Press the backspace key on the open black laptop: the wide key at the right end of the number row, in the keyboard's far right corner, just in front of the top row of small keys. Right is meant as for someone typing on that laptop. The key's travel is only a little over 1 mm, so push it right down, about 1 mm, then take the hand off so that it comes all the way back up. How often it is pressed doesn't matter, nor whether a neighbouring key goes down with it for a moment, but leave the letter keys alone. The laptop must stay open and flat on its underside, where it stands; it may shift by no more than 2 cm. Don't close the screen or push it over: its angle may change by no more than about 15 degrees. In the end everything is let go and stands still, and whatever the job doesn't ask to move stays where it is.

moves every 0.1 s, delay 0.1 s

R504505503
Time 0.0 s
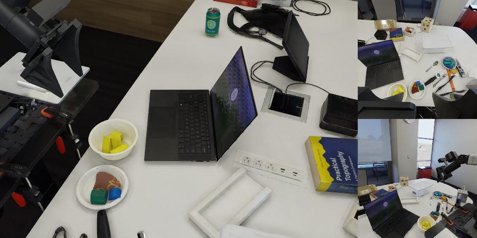C545 R443613384570568476469498405074

R508511506500499500500
R514522511501498501491
R517537516501497504491
R517553518502497508489
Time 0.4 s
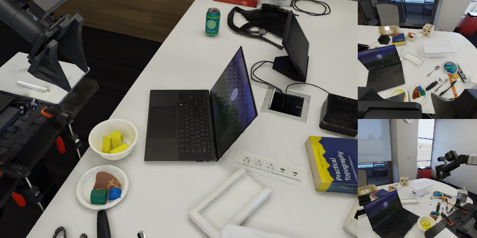C545 R447610385574563477471499404066

R515562518502497511493
R512558516502498511500
R512554516501498509493
R513553516501498508488
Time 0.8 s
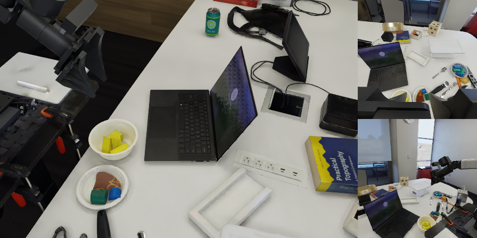C545 R455620391575564482477499403057

R513557517501498509500
R513560517501498510492
R512560516501498510489
R511559516501497510500
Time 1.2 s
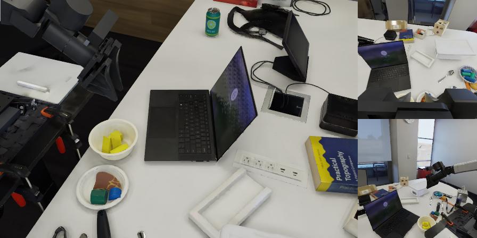C545 R464630396576563485481500402035

R511559516501497509491
R511559517500497509489
R510560517500497509500
R510560516500497510492
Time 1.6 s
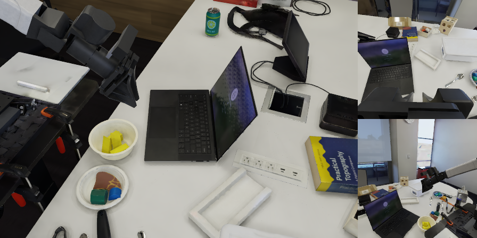C545 R474642402576564489486500401024

R511557515500497509489
R514553515500497508500
R520545515500497505494
R524541515500496503492
